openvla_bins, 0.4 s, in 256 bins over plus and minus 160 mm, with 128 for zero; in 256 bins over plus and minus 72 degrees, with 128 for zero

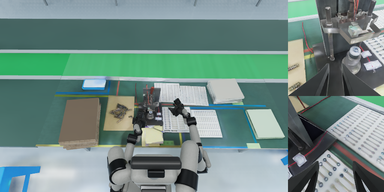R 231 89 1295, -57 -27 78, 76 -55 36, 53. L -10 151 1215, 31 -53 79, 94 29 -18, 20. Camera 1238, 0 -53 -85

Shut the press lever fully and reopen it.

110 83 49 123 113 106 157 74 139 146 121 126 130 63
